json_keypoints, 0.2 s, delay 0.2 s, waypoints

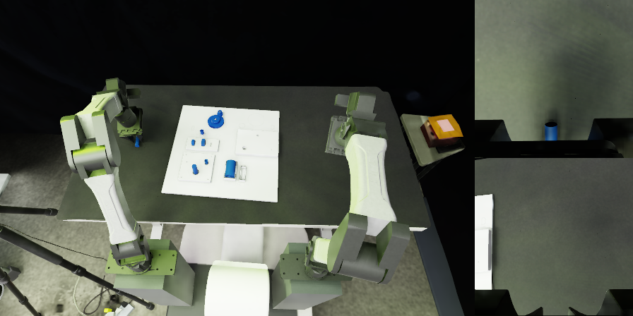R 290 -306 168, 55 -10 -83, -18 -98 0, 29. L 423 352 19, 31 4 -95, 12 -99 0, 28. Camera -172 -42 878, 52 3 -85, 3 -100 -1
{"right": {"points": [223.0, -293.9, 267.5, 293.9, -281.4, 168.4, 285.3, -329.7, 168.2]}, "left": {"points": [385.3, 347.8, 132.6, 425.9, 328.6, 18.8, 420.3, 375.9, 18.8]}}

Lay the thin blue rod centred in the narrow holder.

{"right": {"points": [222.7, -294.0, 267.3, 293.5, -281.2, 168.2, 285.2, -329.3, 168.1]}, "left": {"points": [385.0, 347.7, 135.7, 423.1, 342.4, 21.6, 420.6, 362.2, 21.6]}}
